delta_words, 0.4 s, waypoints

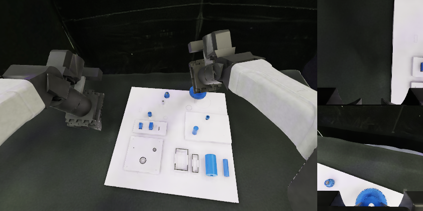R 129 460 380, -13 76 63, 98 -1 21, 30. L -219 447 227, 3 95 31, 100 0 -9, 35. Camera 533, -3 82 56, 100 4 0

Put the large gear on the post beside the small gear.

R left 120 up 10 near 17 tipnear 2 ccw 12 tipright 1 close 30 L right 0 tipaway 0 close 1
